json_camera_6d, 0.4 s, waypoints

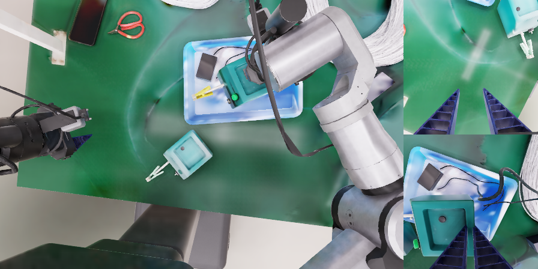R 154 -156 681, 0 -19 98, 91 -40 -8, 11. L -288 -17 723, 41 -16 90, 35 94 1, 41. Camera 868, -7 3 -100
{"right": {"position": [0.154, -0.156, 0.681], "rotation": [-0.407, -0.897, -0.174, 0.913, -0.400, -0.075], "gripper": 0.011}, "left": {"position": [-0.288, -0.017, 0.723], "rotation": [0.842, -0.310, -0.441, 0.348, 0.938, 0.006], "gripper": 0.041}}

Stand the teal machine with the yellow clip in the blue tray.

{"right": {"position": [0.159, -0.158, 0.754], "rotation": [-0.406, -0.898, -0.171, 0.914, -0.399, -0.073], "gripper": 0.000}, "left": {"position": [-0.288, -0.017, 0.723], "rotation": [0.842, -0.311, -0.441, 0.350, 0.937, 0.006], "gripper": 0.042}}
